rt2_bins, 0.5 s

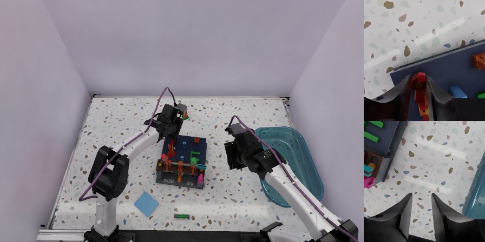R 277 -178 180, 54 18 -82, 32 -95 0, 29. L 452 62 93, 56 -27 -79, -42 -91 2, 23. Camera -94 14 996, 56 1 -83, 1 -100 -1

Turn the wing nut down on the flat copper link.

0 128 128 128 128 128 128 168 128 127 133 129 130 128 183
